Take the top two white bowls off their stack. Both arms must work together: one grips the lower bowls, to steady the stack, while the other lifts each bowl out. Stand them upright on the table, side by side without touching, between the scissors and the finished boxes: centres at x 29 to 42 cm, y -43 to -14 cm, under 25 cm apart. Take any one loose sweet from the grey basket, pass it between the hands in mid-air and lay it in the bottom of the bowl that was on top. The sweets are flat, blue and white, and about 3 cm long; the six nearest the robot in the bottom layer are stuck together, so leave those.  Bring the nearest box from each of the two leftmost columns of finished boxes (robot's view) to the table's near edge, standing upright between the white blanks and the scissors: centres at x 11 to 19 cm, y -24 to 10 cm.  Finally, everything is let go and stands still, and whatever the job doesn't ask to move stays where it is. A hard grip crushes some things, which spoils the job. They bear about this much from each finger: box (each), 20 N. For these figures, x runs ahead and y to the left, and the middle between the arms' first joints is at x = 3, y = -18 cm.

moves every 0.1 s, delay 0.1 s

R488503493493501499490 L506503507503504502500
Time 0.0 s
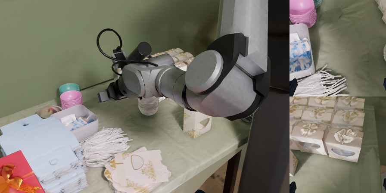C531 R582629565438557555568502574104e669588481 L482634478468561573590497543103e537568375

R476506485485501497490 L513507513506507504500
R467502483484501498483e475516532 L516511513506508504500
R468502484484502498488e478513537 L516511514505508504500
R469505483484500497483 L516511514505508505500
R468505483484501498488 L517511515506508505500
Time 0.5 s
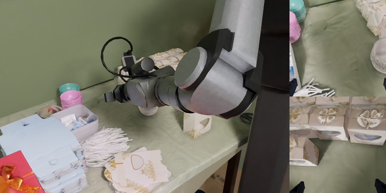C531 R571632558444573539571518568081e658593492 L488637485473550582595501531103e532567376

R469505483484501498484e471505533 L516511514506508504500
R470506484483501498489e475501538 L516511514506509504500
R471506485484501497483 L515512513505509505500
R470506483484501497488 L515512513505508505500
R470506483483501497483e471495528 L514512513506508504500
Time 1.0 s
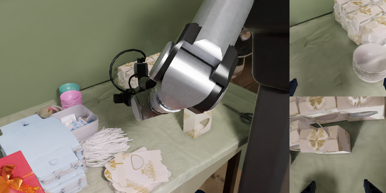C531 R555636548448584515573535558055e641595507 L496642493482537591598507516103e522568383

R472506484483502497488e475492531 L513513513505509504500
R474508485484501496484 L511515512504509504500
R473509482483501496489 L510516511504508503500
R473510483483502497484 L509519510501508499500
R474511483483502497488e479487523 L507520510498509496500
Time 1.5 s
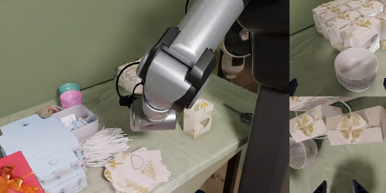C531 R540640539452587489577547542030e625592517 L502648500495528596599511502103e516573394

R475513482490501498494e487489519 L504518509497508497500
R478517484 L503516507497507497500
R478515480 L504514506497506497500
R486509487 L501509504498504498500
R490508491e499496511 L501508502499503498500
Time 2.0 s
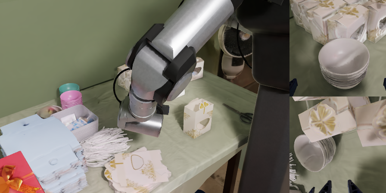C531 R528646530454586479579551536021e617588521 L504656504509532594599504489103e510574405

R490509491e500495514 L502509502499503498500
R492510492 L502508502499503499500
R493508492 L501506502499503499500
R493506494 L501505502
R495505495e500494512 L501504502499501499500
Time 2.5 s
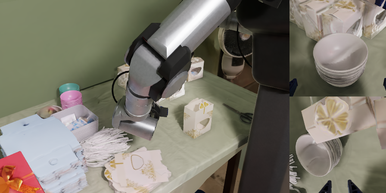C531 R523650526454586479579550535021e615586523 L505660505514533593599501484103e509576410

R495503496e502493516 L502504501
R498505499 L501503501500502500500
R497504497 L501503500
R497504496 L500503501499501499500
R496503496e499494512 L502503501
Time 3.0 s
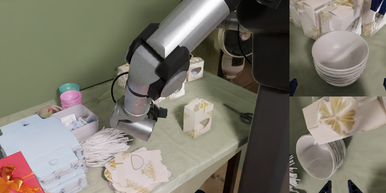C531 R521652524454586479579550535021e615584527 L505661505517534593598500482103e508576413

R498501498e500494513 L501502501
R502502503 L501502500
hold
hold
hold
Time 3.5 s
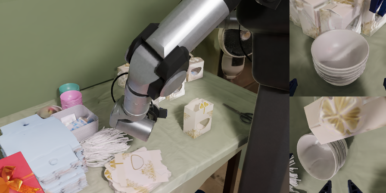C531 R520653523454586479579550536021e614583529 L505662506517534592598499482103e509577414

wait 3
L502504512
L504508522
L503505517
R495506498e495494507 L500505510499500501492
R491512496e491492507 L500506510499500501492
R494514496 L502504512
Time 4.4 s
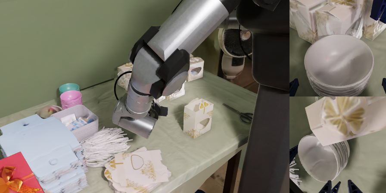C531 R519654522454586479579551535021e613582530 L507665513517534592598499482098e510580420

R495511495 L500504508
R494507495 L500503506
R495505496e493494504 L500502505
R497504496e496493506 L500501504
R499505500 L501501504
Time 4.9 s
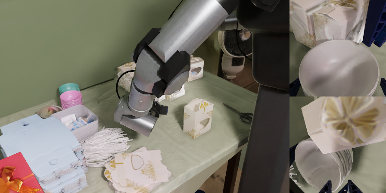C531 R516659520454586479579551535021e609579530 L507666517517534592598499482096e512582424

R499504499 L501502505
R498503498 L501503505
R497503497 L500503505
R498502497e497495504 L500501503500501500477
R499500498e499496505 L500500501500500500477
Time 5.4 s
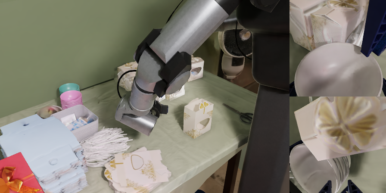C531 R515661520454586479579550535021e608578531 L508667520518534592598499481091e513582427

L499500499500500500488
L499501499500500500493
L499501499500500500493
L499501500500500500493
R500500499501500500479
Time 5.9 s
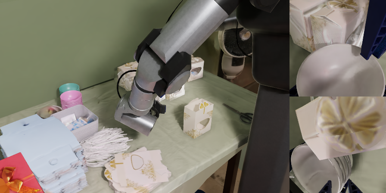C531 R515661520454586479579550536021e607577532 L508667520518534592598499481081e513583427

R500500499500500500479
R500500498499500500492
hold
hold
hold
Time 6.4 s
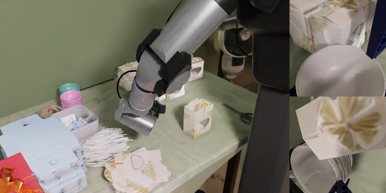C531 R515661520454586479579550536002e608577532 L508667520518534592598499481081e513583428

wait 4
R500492500
R500485500
R499472500
R498462501
R496473501
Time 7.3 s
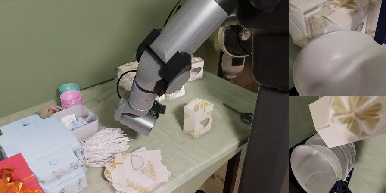C531 R516653520455587479580549535002e609577534 L508667520518534592598499481081e513583428

R497490501e500494507
Re500496505
hold
R499498500
R499498500
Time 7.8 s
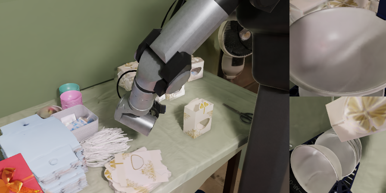C531 R515649520454587479579550535002e610575537 L508667520518534592598499481081e513583428

hold
hold
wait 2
R515500500
R530499501
R535501501
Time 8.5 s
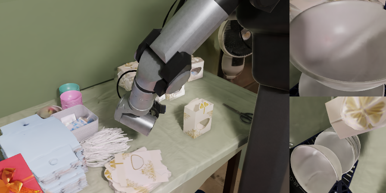C531 R519648521454586480579550535002e614575539 L508667520518534592598499481081e513583428

R533499502
R534500506
R533501508
R530500511
R530500515
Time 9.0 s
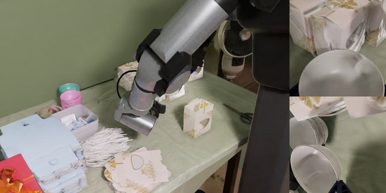C531 R536648524454587480579550536002e632577544 L508667520518534592598499481081e513583428

R529500517
R528500517
R529500519
R528501519
R528501518e526497499
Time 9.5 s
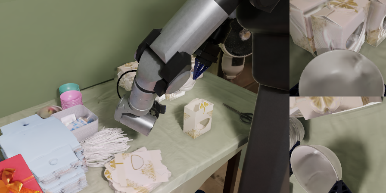C531 R552648533454587479579550536002e647574548 L508667520518534592598499481081e513583428

R529500519e526497498
R528501519
R528503519
R529505519
R528505519
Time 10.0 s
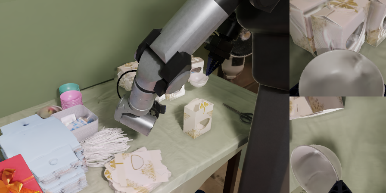C531 R566649542454586479578551536002e659571548 L508667520518534592598499481081e513583428

R525514518
R523523516
R521524513
R514527510
R508533507
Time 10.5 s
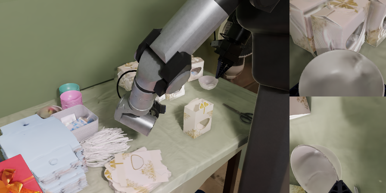C531 R577657550454586479578550536002e664570546 L508667520518534592598499481081e513583428

R507530503
R506520501
R502513500
R501507499
R501503499
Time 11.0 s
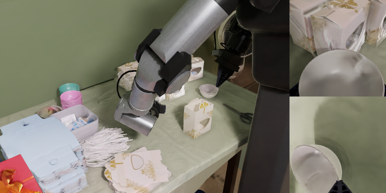C531 R579668552454586480579550536002e661574544 L508667520518534592598499481081e513583428

R500501500500500500518
R500501500500500500518
R500501499500500500513
hold
hold
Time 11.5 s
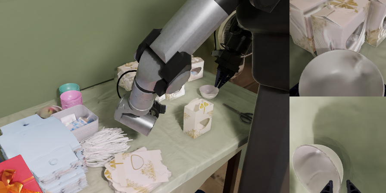C531 R579668552454586480579550536019e662574544 L508667520518534592598499481081e513583428

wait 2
R504478501
R507456503
R490456496e511489505
R473467482e496501501
R467481476
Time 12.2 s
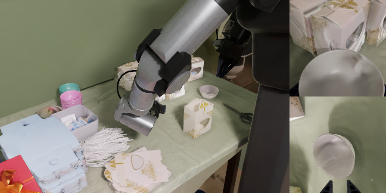C531 R578654550455587480580549535019e665570546 L508667520518534592598499481081e513583428

R468492480
R470498478
R469498480
R469497480
R471498481
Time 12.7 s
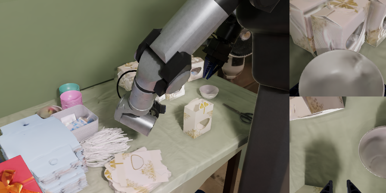C531 R562651539454586480579550535019e655575545 L508667520518534592598499481081e513583428

R471498481
R471499481
R470499481
R471499481e472510489
R470498482e471509488
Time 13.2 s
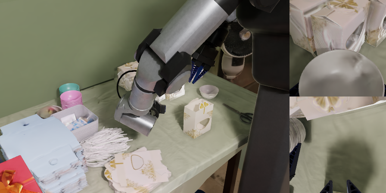C531 R546651529454586480579550536019e641579543 L508667520518534592598499481081e513583428

R470498483
R468498487
R469499490
R471499493
R481500496
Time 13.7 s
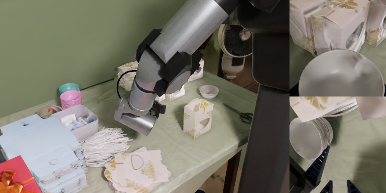C531 R530650521454586479579551536019e626581538 L508667520518534592598499481081e513583428

R486505500
R487509503
R489509502
R491507502
R492505501
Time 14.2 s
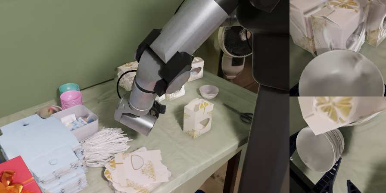C531 R523653521454586480579550536019e618580536 L508667520518534592598499481081e513583428

R493504501e491493504
R494503501e493492506
R497504504
R496504503
R495504501
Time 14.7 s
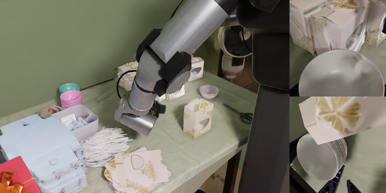C531 R520655522454586480579550535019e614578536 L508667520518534592598499481081e513583428

R496502501
hold
Re499496505
Re499496505
R501500502
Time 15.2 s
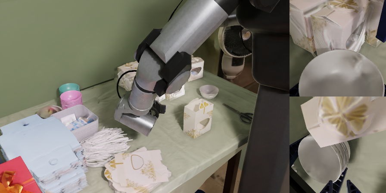C531 R518656521454586479579551535019e612577536 L508667520518534592598499481081e513583428

hold
hold
hold
hold
hold
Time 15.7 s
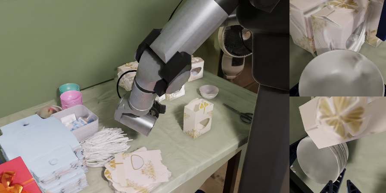C531 R519656522454587480579550535019e612577536 L508667520518534592598499481081e513583428

hold
hold
R497505499
R496509497
R497510496
R497509497
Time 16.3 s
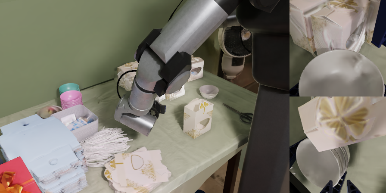C531 R517658521454586480579550535019e611577535 L508667520518534592598499481081e513583428

R498507497
R498506497e494496501
R498505498e495495503
R500506502
R499507501
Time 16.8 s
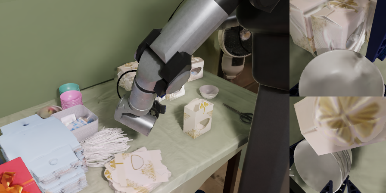C531 R516661520454586479579551535019e608576534 L508667520518534592598499481081e513583428

R498505498
R499502498
hold
R500500500501500500481
R500500500501500500481
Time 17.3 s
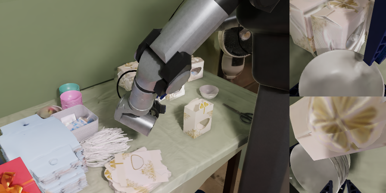C531 R516662520454586480579550535013e607576533 L508667520518534592598499481081e513583428

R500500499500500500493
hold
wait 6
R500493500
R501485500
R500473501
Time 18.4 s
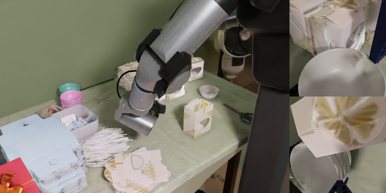C531 R516661519454587480579550535002e608576534 L508667520518534592598499481081e513583428

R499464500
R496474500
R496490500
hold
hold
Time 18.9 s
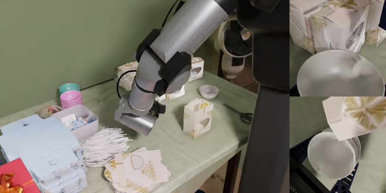C531 R516651519454587480579550535000e610574539 L508667520518534592598499481081e513583428

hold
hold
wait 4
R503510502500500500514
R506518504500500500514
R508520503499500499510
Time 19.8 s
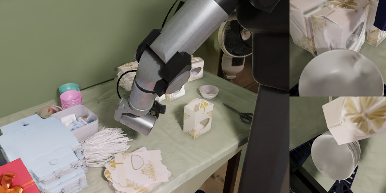C531 R516652521453586481579550536008e610574538 L508667520518534592598499481081e513583428

R504516499499500499505
R500514497
R499512496
R500510497
R499509498
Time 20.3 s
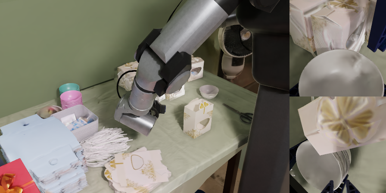C531 R516659521454586480579550535017e609575536 L508667520518534592598499481081e513583428

R499508497e494496500
R499506498e494495501
R499507500
R499507499
R499503497
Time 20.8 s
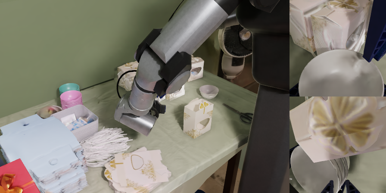C531 R515662520454587480579550535017e607574535 L508667520518534592598499481081e513583428

hold
R501501499500499500483
R501501499500499500483
R501501499500500500495
hold
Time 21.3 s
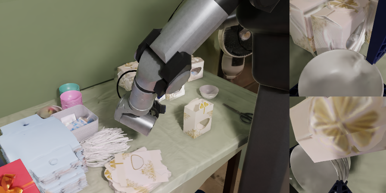C531 R515663520454586480579550536002e606574535 L508667520518534592598499481081e513583428

hold
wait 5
R500494500
R500487500
R498472500
R497461500
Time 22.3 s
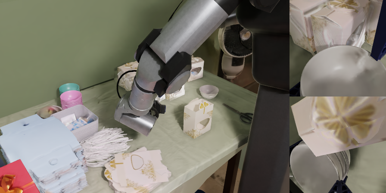C531 R516659520455587480579549535002e608574536 L508667520518534592598499481081e513583428

R495473500
R495489499
R498497500
R498497501
R498498501
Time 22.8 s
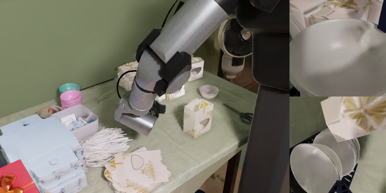C531 R516652520454587480579550536002e610572540 L508667520518534592598499481081e513583428

R498498501
R498498501
R498498501
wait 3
R515499499
R530499499
R537501497
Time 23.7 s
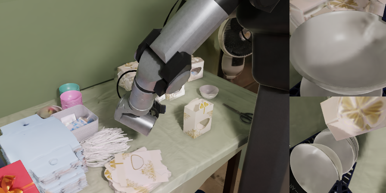C531 R519650520454586480579550535002e613572542 L508667520518534592598499481081e513583428

R536500497
R536500500
R536502502
R535502504 L500500500500500500518
R535503507 L500500499500500500518
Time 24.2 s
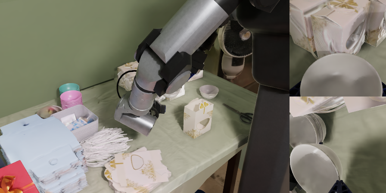C531 R537650522454586480579550536002e631573548 L508667520518534592598499481084e513583428

R534503508 L501498500500500500511
R530510508e528503498 L501498501
R527518509e525506494 L501497502
R525520508 L500498502
R518524508 L498484498498498499500
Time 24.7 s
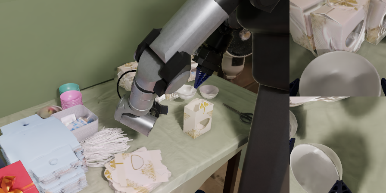C531 R553655527454586480578551536002e645574549 L508667519518535592598499481097e512582426

R512528505 L496471494496497499500
R511531502 L498462494496497499500
R508520500 L504475498
R504511499 L492485493497496499490
R501508498 L478490484492492500490
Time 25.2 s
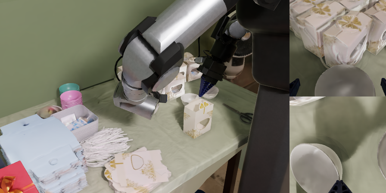C531 R557666530454586480579550536002e648576546 L505656517513541590599497487095e504572413

R502508498 L472488482491491500494
R502506498 L476488484493492500489
R501503498 L474491482492492500490
R501501497 L472492481492492500494
R502501498 L484493490495495500500
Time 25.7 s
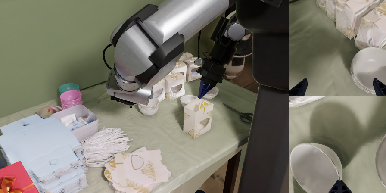C531 R557668530454586480579550536002e647577546 L490651507499554584600497504079e501563403

R502501498500500499518 L484495489495495500489
R501501497500500499519 L477495484493493500490
R501501498500499500513 L469494480491492500494
L484495489495495500500
R504486502 L485496491494496499492
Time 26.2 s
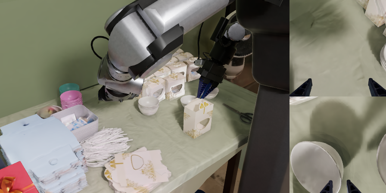C531 R557669529454587480579550536019e647576546 L478649499489564576599498516068e499556400

R507471503 L483499486490494496493
R505469504 L478497487490495498500
R502468502497502501500e513492505 L482499488490495498492
R501465502493504501500e513491504 L478501484488494497492
R500469502493504501500 L479500486490495497500
